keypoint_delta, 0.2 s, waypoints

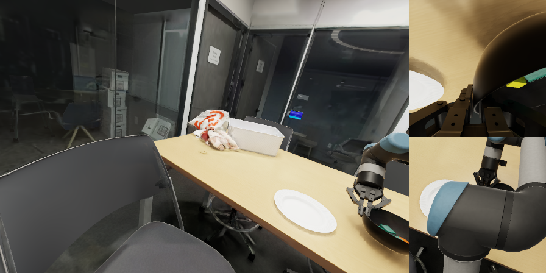R 669 359 490, -42 68 -60, 68 -20 -71, 6. Camera 442, 6 33 94, 98 -18 0

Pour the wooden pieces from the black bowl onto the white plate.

R433452544506501497498503505
